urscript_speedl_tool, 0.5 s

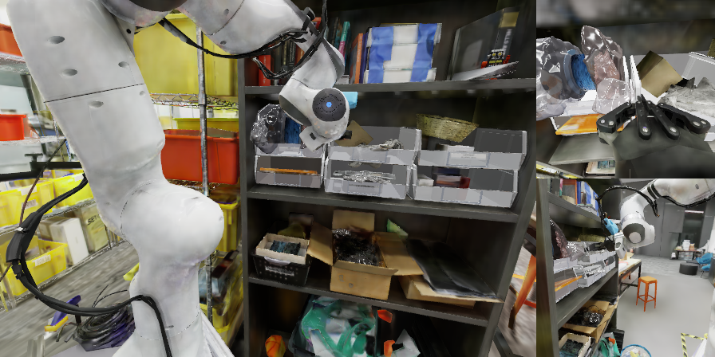R 222 77 819, 27 28 92, 95 7 -31, 4. Camera 289, 0 27 96, 100 -1 0

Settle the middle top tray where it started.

speedl(in_tool([0.001, 0.000, 0.000, 0.00, 0.00, 0.01]), a=5)
rq_move(254)
